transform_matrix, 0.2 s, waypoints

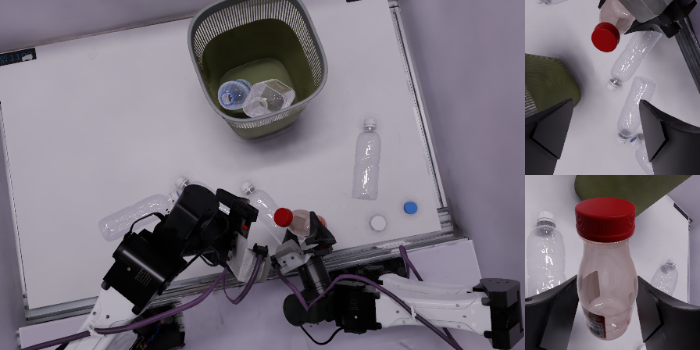R 181 -153 164, 95 15 -27, 27 -83 50, 57. L 212 -30 287, -8 -68 -73, -86 42 -30, 76. Camera 226 -78 1030, 9 -1 -100, -20 -98 0
right matrix: 0.153 0.270 0.950 0.181 0.545 -0.825 0.147 -0.153 0.824 0.496 -0.274 0.164; gripper: 0.057
left matrix: -0.511 -0.856 -0.079 0.212 -0.597 0.419 -0.684 -0.030 0.618 -0.302 -0.725 0.287; gripper: 0.076

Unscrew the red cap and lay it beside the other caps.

right matrix: 0.028 0.325 0.945 0.171 0.656 -0.719 0.228 -0.141 0.754 0.614 -0.233 0.177; gripper: 0.043
left matrix: -0.496 -0.845 -0.199 0.195 -0.565 0.489 -0.665 -0.053 0.659 -0.217 -0.720 0.262
